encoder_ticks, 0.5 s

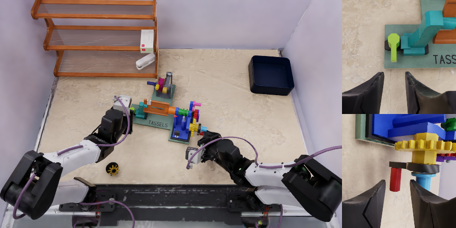R joints 44 70 4 40 6 -66, 244 -133 56, 70 56 -45, 55 -2 84, 35. L joints -28 73 23 20 -13 -8, 312 180 73, 84 -19 -50, -21 -98 1, 32. Camera -154 12 966, 48 -1 -88, 0 -100 1
2554,2844,2095,2502,2111,1293,35,1734,2875,2304,2271,1895,1959,32

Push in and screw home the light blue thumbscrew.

2548,2834,2100,2546,2116,1289,36,1734,2875,2304,2271,1895,1959,32
